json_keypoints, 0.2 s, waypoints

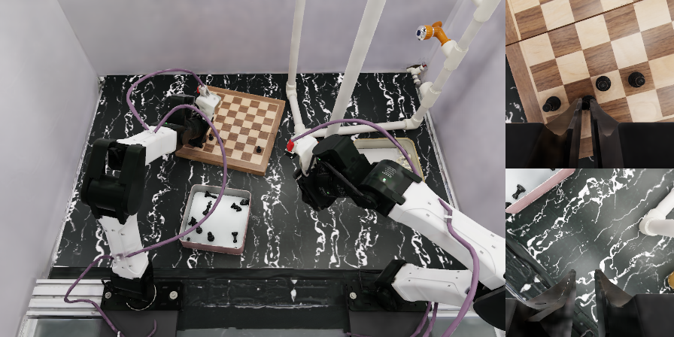R 188 -97 213, 42 47 -77, 75 -66 1, 19. L 463 185 57, 65 -29 -70, -51 -85 -12, 8. Camera -188 22 969, 51 1 -86, 1 -100 -1
{"right": {"points": [137.1, -153.8, 306.2, 173.2, -84.4, 213.2, 202.2, -109.9, 213.4]}, "left": {"points": [385.0, 220.7, 141.0, 455.6, 173.5, 55.1, 469.8, 197.2, 58.4]}}

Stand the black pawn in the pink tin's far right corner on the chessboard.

{"right": {"points": [133.4, -153.7, 313.9, 166.9, -83.3, 220.7, 196.5, -108.0, 220.6]}, "left": {"points": [389.7, 225.8, 143.3, 465.4, 183.1, 60.0, 475.3, 200.3, 62.6]}}
